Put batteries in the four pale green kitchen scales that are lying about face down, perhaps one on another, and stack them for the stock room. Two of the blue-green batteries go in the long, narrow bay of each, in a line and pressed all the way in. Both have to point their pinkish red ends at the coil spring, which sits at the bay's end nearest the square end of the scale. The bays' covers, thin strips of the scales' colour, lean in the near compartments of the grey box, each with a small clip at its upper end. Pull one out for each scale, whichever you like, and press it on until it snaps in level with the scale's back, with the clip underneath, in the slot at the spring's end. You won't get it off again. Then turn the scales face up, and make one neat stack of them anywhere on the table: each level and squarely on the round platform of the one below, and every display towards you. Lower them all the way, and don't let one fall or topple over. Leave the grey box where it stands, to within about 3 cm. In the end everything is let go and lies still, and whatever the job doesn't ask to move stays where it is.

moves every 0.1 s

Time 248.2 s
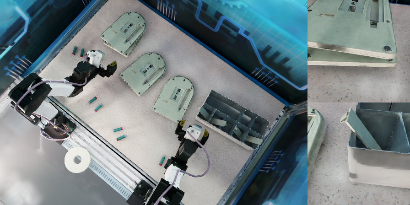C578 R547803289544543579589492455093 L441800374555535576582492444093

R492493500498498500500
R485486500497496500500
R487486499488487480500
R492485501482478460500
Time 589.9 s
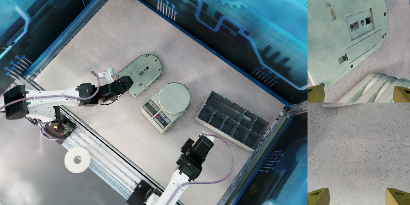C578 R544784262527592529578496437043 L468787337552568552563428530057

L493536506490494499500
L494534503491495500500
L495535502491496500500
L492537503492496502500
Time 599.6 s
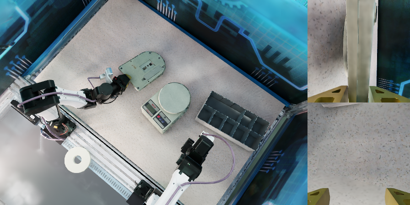C578 R544784262527592529578496437043 L469799347568536564528407524016

L496460499507502492490
L495441499513504490490
L499426501518506488490
L502421503523508491490
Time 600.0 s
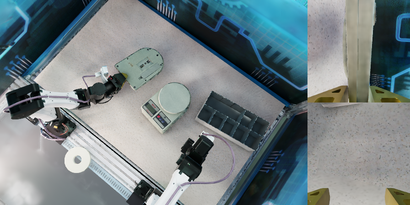C578 R544784262527592529578496437043 L466786346571527565525404512016

L501426501525509496490
L501438502525508503490
L503444502525508507490
L506449502522508510490
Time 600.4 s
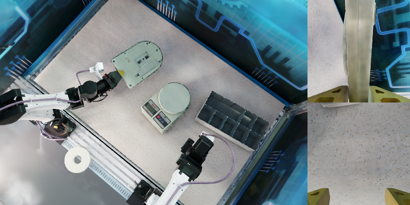C578 R544784262527592529578496437043 L463774345574520565534406490016

L508448502520508509490
L509448502518508508490
L509451501516507508490
L509455501513506508490
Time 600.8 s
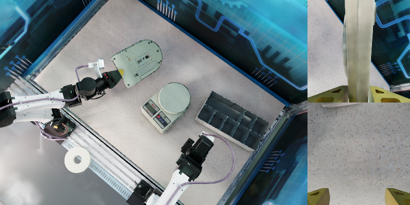C578 R544784262527592529578496437043 L463767345574524562548416475016

L508458501511506508490
L508459500509507507490
L508459500509507507490
L508459500508507507490
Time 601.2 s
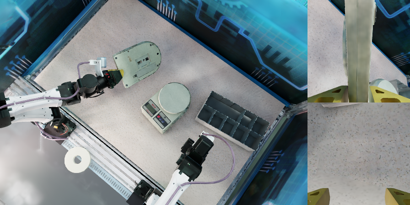C578 R544784262527592529578496437043 L464765344573533559560427467016

L508459501508506507490
L508461501507506507490
L508463501507507508490
L509466500506507509490
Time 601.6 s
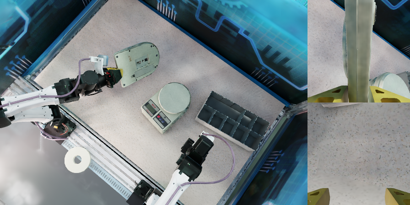C578 R544784262527592529578496437043 L463759343571541557568438460016

L510470500505508510490
L511474501504508511490
L511478500504509512490
L511480500504509513490
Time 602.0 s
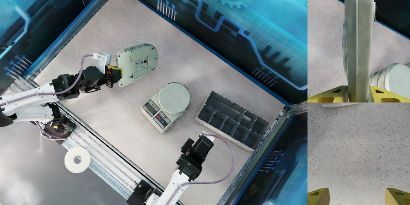C578 R544784262527592529578496437043 L464756342568551553574451453016

L510480500504510514490
L511480500504510514490
L511481499504511514490
L511482498505513515490
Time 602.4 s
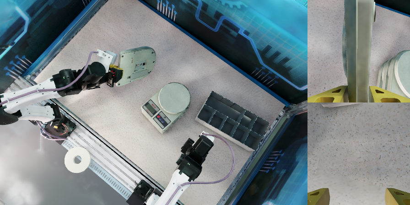C578 R544784262527592529578496437043 L464753341562561549576466445016

L510484498505514517490
L510485497507516517490
L510487497508518517490
L510489496511519514490
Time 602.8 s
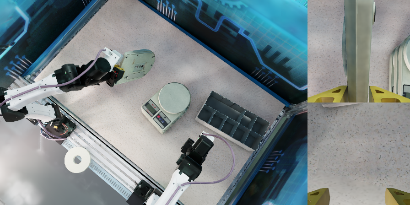C578 R544784262527592529578496437043 L465751341556570545572485433016

L511490495514521512490
L512490495516521510490
L513487496517521509490
L515484498518521507490
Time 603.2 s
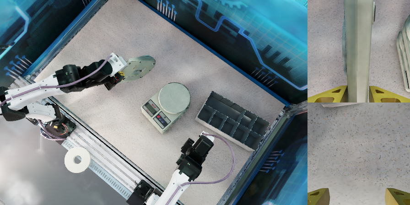C578 R544784262527592529578496437043 L465752337555572542557504418016

L516482500519520507490
L518481499521519504490
L519480498523518502490
L522480497525516499490
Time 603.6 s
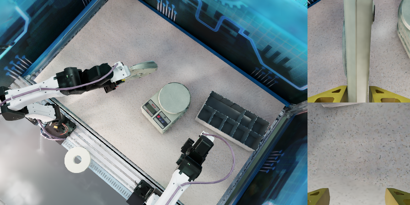C578 R544784262527592529578496437043 L466751334557571541536523410016

L523480497527515495490
L524480495528513493490
L525475494529511491490
L530469491529509488490
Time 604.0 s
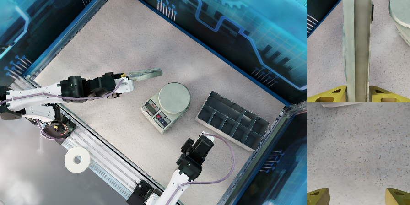C578 R544784262527592529578496437043 L470754329562564545517545412016

L533467490530508487490
L535467488529507487490
L535467487529505487490
L537470486528503488490
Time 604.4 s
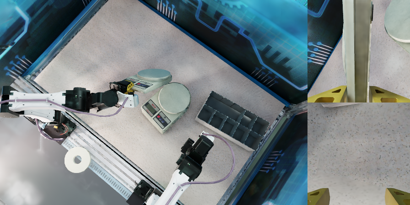C578 R544784262527592529578496437043 L478752321571550550506566425016

L540475484528502489490
L542484483525500491490
L540491482523499492490
L537495483521498492490
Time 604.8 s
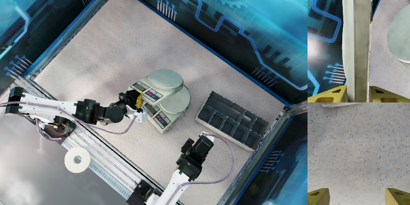C578 R544784262527592529578496437043 L488752312576537554500582443016

L535496483520497492490
L533501484520497494490
L531504486521497497490
L522501493516496496490
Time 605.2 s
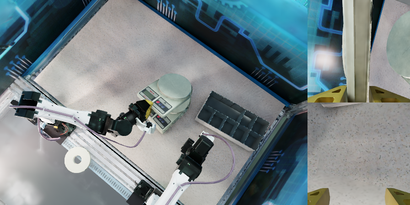C578 R544784262527592529578496437043 L497758304577529557495592461016

L517503497514496499490
L513504499513496500490
L513506499512496501490
L511506499509496500490
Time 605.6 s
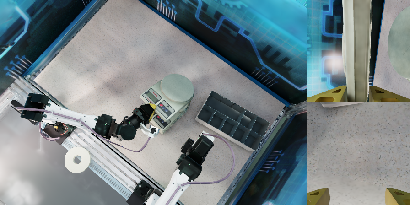C578 R544784262527592529578496437043 L499761303576526560489596473016

L510507499508496501490
L508505501507496500490
L507504502506496500490
L507504502505497500490
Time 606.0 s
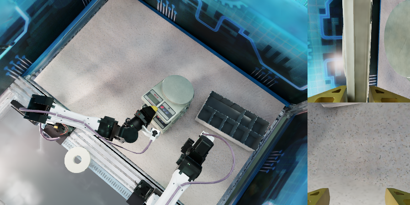C578 R544784262527592529578496437043 L500764302575526561482596480016

L507505501505497500490
L507507501505497500490
L507508500505496500490
L507506501504496499490
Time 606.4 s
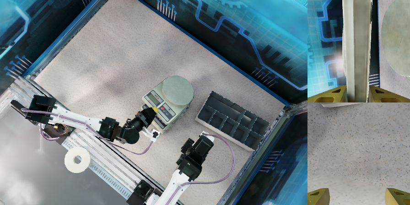C578 R544784262527592529578496437043 L501766301574527561478596485016

L506503502502496497490
L505499503501496496490
L505498504500495495490
L505498504500495495490
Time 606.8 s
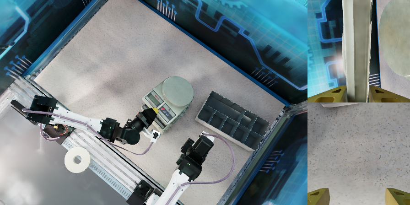C578 R544784262527592529578496437043 L501767301574527562476596486016

L505498504500495495490
L505498503500496495490
L504495502500498496490
L503493501499499496490
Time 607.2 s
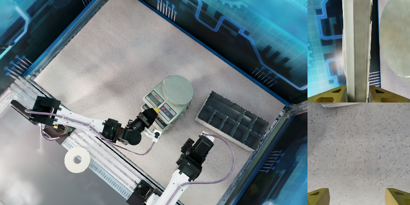C578 R544784262527592529578496437043 L502768302573525564479597486016

L502493501499499497490
L502495500
L502496500
L502496500
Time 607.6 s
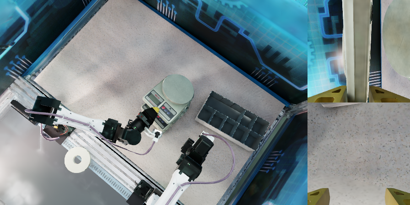C578 R544784262527592529578496437043 L502767302572524565481597486016

L502497499
hold
hold
L500502500
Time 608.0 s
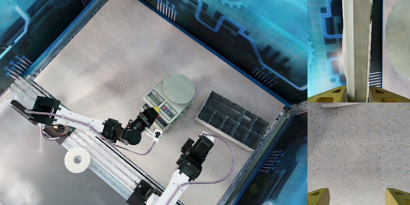C578 R544784262527592529578496437043 L502766302573523565482597486016

L500503500
L500503500
L500502499
L500502499
L500502500
L499502500
L499502500
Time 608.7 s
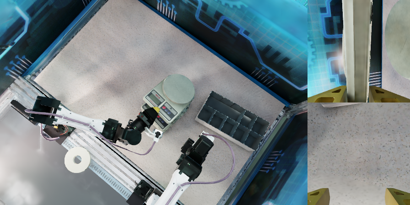C578 R544784262527592529578496437043 L502766302573523565482597485016

L500502499
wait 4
L499503498500502500490
L498505496
L498505496
L497508495499503499490
L496510494499504499490
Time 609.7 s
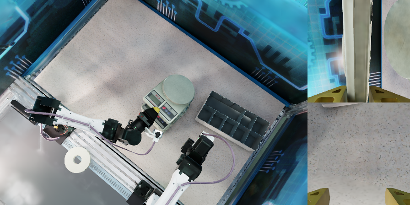C578 R544784262527592529578496437043 L502767302573524564481597485016

L495510494499504499490
L495509495500504499490
L496505496500503499490
L497502497
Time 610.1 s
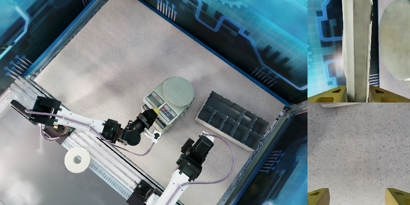C578 R544784262527592529578496437043 L502769301574525563480597485016

L497500498
L497500498
L497500498
L497498498
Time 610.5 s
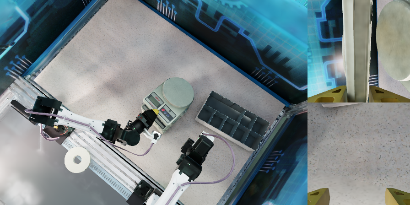C578 R544784262527592529578496437043 L501771300575525562480597486016

L498495499
L499493500
L499493501
L499494501
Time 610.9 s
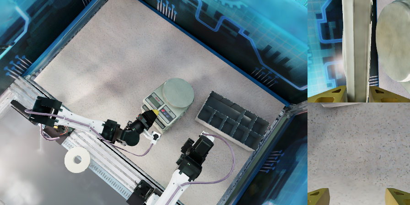C578 R544784262527592529578496437043 L501771300575524561480597486016

L499494501
L499495501
L499497501
hold
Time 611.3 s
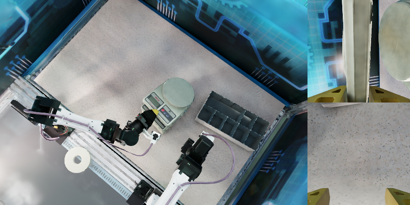C578 R544784262527592529578496437043 L501769300575524561481597486016

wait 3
L499506500
L498510499
L498514499
L498517498
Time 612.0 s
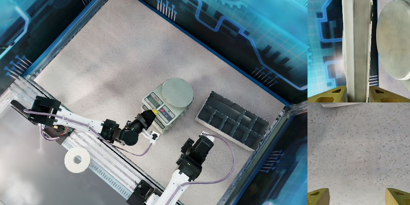C578 R544784262527592529578496437043 L500771300575524561481597486016

L499513498
L500510497
L501508498500500500522
L502508498500500500522
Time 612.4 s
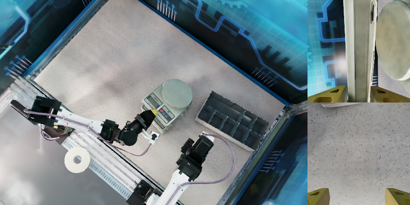C578 R544784262527592529578496437043 L500771300576522561483597485027

L501509499500500501518
L499514500501500504500
L499516500501500505500
L499516500501500505500
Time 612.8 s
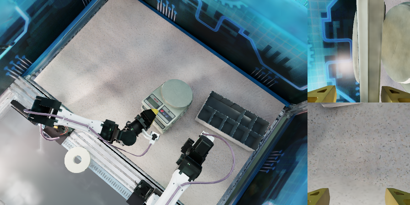C578 R544784262527592529578496437043 L501770300577521561486598484036

L499516500501500505500
L499515500501500505500
L499514500501500505500
L500512500501500504500
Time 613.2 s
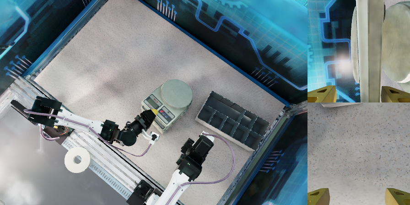C578 R544784262527592529578496437043 L500771299577522561484598485036

L499520500498500507500
L498527500496499509500
L497531498494500510506
L498531496492501510506
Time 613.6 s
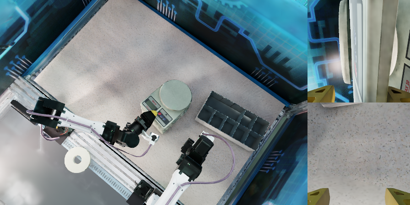C578 R544784262527592529578496437043 L499780299573530561476595483040

L500525495492501509505
L502520495492502507500
L499511491493501504500
L496503487494501501500
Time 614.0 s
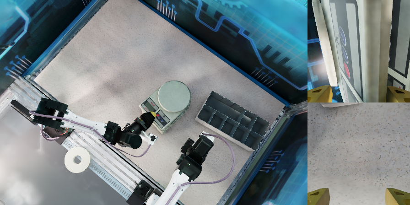C578 R544784262527592529578496437043 L497788299570539560467592478044

L491494483495501500500
L486489480495501501500
L485464482492501502506
L485438487489501503506
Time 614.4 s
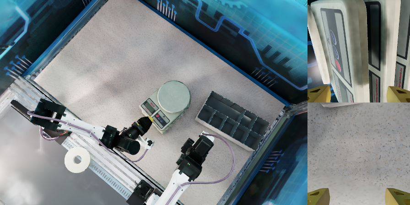C578 R544784262527592529578496437043 L493788293569544557463589475048

L485415488488502495524
L480410485487505489521
L480444488492505493511
L487475491495505499500
